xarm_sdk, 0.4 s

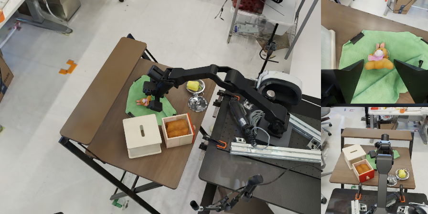R 602 45 37, 50 22 -84, 40 -92 0, 71. Camera 214 801 1297, 21 -50 -84, -92 -39 0
arm.set_servo_cartesian([601.6, 45.0, 36.8, -179.9, -32.8, 23.4])
arm.set_gripper_position(707)

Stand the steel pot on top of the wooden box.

arm.set_servo_cartesian([548.9, 12.0, 92.6, -184.3, -34.8, 18.8])
arm.set_gripper_position(705)
